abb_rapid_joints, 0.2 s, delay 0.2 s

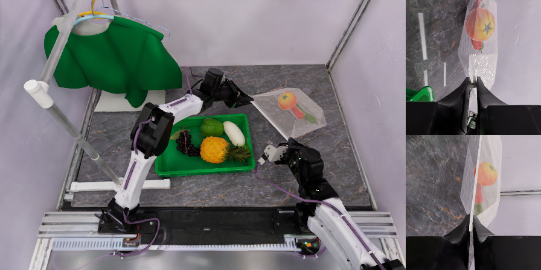R joints 15 29 8 2 2 -66, 266 -272 128, 92 21 -32, 37 -31 87, 4. L joints -34 137 106 3 30 -76, 456 -144 122, 35 -84 -41, 19 -37 91, 8. Camera -178 10 942, 50 3 -87, 1 -100 -3
T_ROB_R: MoveAbsJ [14.8,29.1,7.8,2.4,2.4,-66.3], vmax, fine, tool0;
T_ROB_R: g_MoveTo 3.6;
T_ROB_L: MoveAbsJ [-34.3,137.3,105.7,3.0,30.0,-76.1], vmax, fine, tool0;
T_ROB_L: g_MoveTo 7.8;

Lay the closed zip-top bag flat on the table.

T_ROB_R: MoveAbsJ [14.9,29.3,7.8,1.8,3.1,-66.0], vmax, fine, tool0;
T_ROB_R: g_MoveTo 0.0;
T_ROB_L: MoveAbsJ [-32.5,139.5,107.6,6.1,30.4,-78.7], vmax, fine, tool0;
T_ROB_L: g_MoveTo 0.0;
